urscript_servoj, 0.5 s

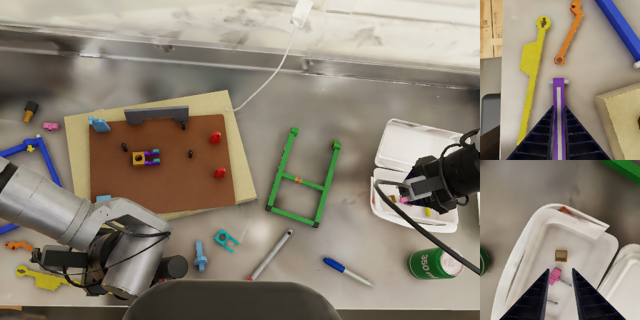R joints -59 -76 67 -50 -112 77 146, 365 -492 54, -8 24 -97, 95 30 0, 33. L joints -84 40 -103 -125 71 91 -110, 200 206 13, 1 51 -86, 100 -2 0, 14. Camera 142 10 878, 32 -13 -94, 1 -99 14
servoj([-1.0382, -1.3346, 1.1651, -0.8660, -1.9477, 1.3399, 2.5397]) # right
rq_move(172) # right
servoj([-1.4590, 0.7058, -1.7937, -2.1754, 1.2317, 1.5966, -1.9125]) # left
rq_move(219) # left

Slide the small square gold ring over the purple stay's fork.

servoj([-1.0023, -1.3193, 1.1671, -0.8659, -1.9679, 1.2855, 2.6086]) # right
rq_move(169) # right
rq_move(255) # left
